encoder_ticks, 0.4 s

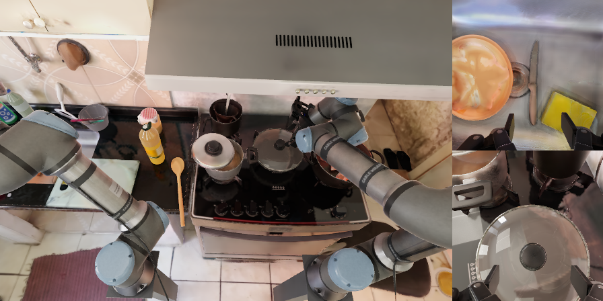R joints -70 -92 -115 -48 110 -53, 506 -225 201, 11 41 -91, 96 -26 0, 87. L joints -28 -125 -92 -47 82 57, 470 881 36, 17 2 -98, 9 -100 -1, 62. Camera -138 37 1062, 55 -1 -83, 2 -100 2
1246,1004,734,1499,3301,1443,87,1733,628,1000,1508,2979,2691,62

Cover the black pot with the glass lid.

1265,968,721,1555,3296,1462,58,1733,628,1000,1508,2979,2691,61
